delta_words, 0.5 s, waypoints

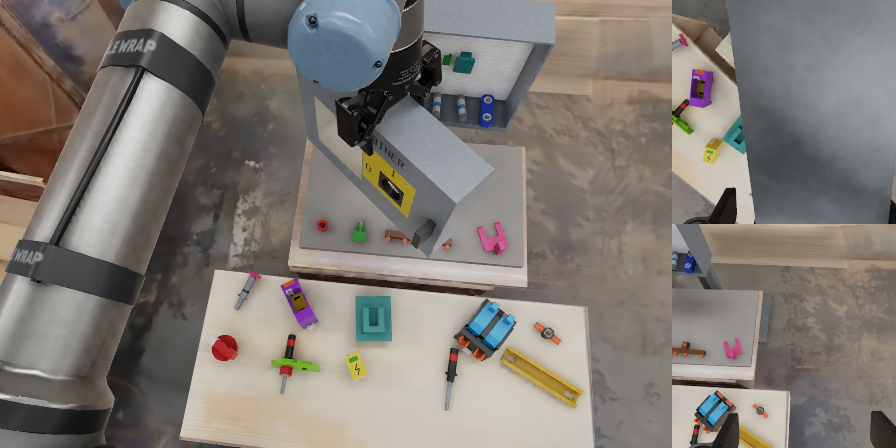R 481 440 96, 3 88 48, 100 -1 -5, 88. L 58 557 340, 11 98 -14, 78 0 63, 87. Camera 1769, -3 94 35, 100 3 0

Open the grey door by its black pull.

L left 144 up 3 near 19 cw 41
